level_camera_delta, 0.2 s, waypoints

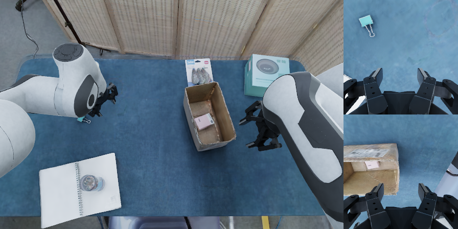R 242 603 167, -33 94 -7, 19 0 -98, 60. L -238 740 305, 0 100 -2, 65 2 76, 60. Camera 863, 2 94 35, 100 -2 0

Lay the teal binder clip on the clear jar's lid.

R500501500500500500501 L440530500503491500499
